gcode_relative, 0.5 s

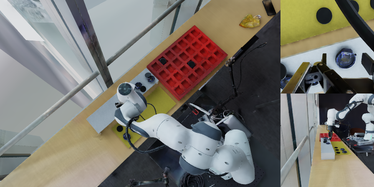R 622 215 133, 1 3 -100, 26 97 3, 66. Camera 341 362 1466, 20 -19 -96, -67 -74 1

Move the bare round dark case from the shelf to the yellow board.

G91 G1 X11.9 Y2.4 Z-14.3 A-0.1 B-0.2 C-3.2 S65.0
